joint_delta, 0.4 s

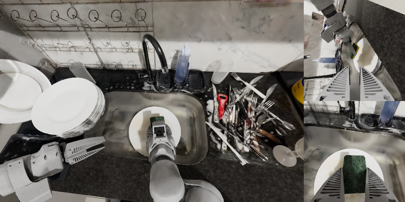R joints -58 -46 -45 -117 91 -42 -59, 585 -113 152, 66 11 -74, 18 -98 1, 65. L joints 101 45 -6 -123 28 -25 -47, 476 89 262, 52 -70 -50, -45 27 -85, 29. Camera 406 -132 717, 49 9 -87, 9 -99 -6

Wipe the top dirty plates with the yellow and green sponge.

R487568449629364548604494 L294541684659578388505501
